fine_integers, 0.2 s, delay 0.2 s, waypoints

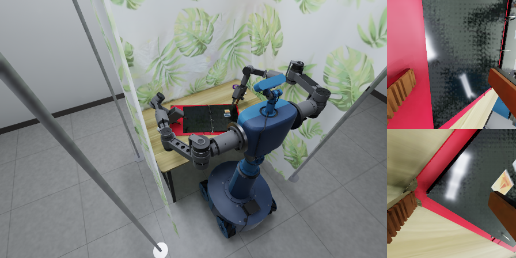R 470 -183 44, -13 35 -93, -33 87 38, 68. L 479 282 44, -13 -66 -74, -30 -69 66, 68. Camera -444 649 1166, 57 -28 -78, -44 -90 0
47031,-18314,4445,5438,-29705,-5836,6800,47901,28246,4359,23666,-4301,-155,6796

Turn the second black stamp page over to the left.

46905,-18133,4276,5574,-29748,-5759,6800,47939,28599,4050,23775,-4207,-77,6800
